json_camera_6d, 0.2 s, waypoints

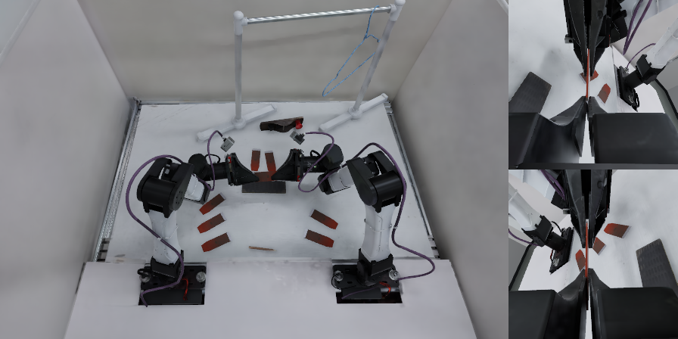R 69 20 969, -100 2 -6, -6 -24 97, 2. L 3 24 966, 99 -13 2, 5 24 -97, 2. Camera 978, 0 -50 -87
{"right": {"position": [0.069, 0.020, 0.969], "rotation": [-0.003, -0.970, -0.241, -0.059, -0.241, 0.969], "gripper": 0.002}, "left": {"position": [0.003, 0.024, 0.966], "rotation": [-0.121, -0.961, -0.247, 0.046, 0.243, -0.969], "gripper": 0.002}}

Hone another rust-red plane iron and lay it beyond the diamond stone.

{"right": {"position": [0.069, 0.020, 0.969], "rotation": [-0.003, -0.971, -0.240, -0.059, -0.239, 0.969], "gripper": 0.000}, "left": {"position": [0.003, 0.023, 0.966], "rotation": [-0.118, -0.961, -0.248, 0.053, 0.244, -0.968], "gripper": 0.016}}
